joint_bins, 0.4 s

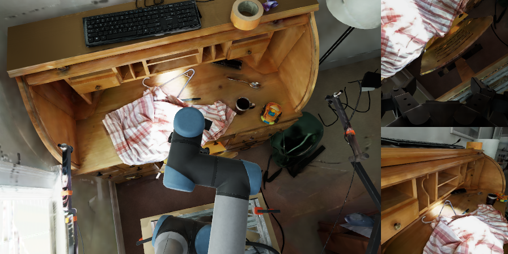R joints -206 -117 118 -90 -89 14, 325 -4 496, -1 2 -100, -64 -77 -1, 85. Camera 153 36 1260, 32 -9 -94, -26 -96 0

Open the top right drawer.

116 127 136 117 128 111 255
